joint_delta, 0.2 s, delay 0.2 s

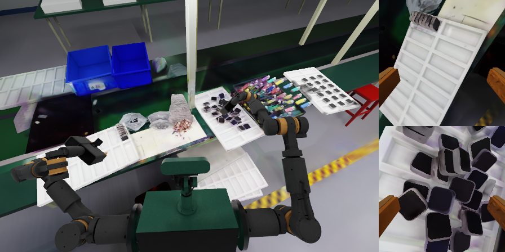R joints 54 90 83 46 21 41 -59, 722 -288 140, 49 12 -86, 65 -72 26, 72. L joints -51 44 -39 -126 -102 119 -38, 349 426 276, 56 0 -83, -55 -75 -37, 72. Camera -97 -4 1001, 62 -2 -79, -4 -100 0

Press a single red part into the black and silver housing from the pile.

R403550450324434668394500
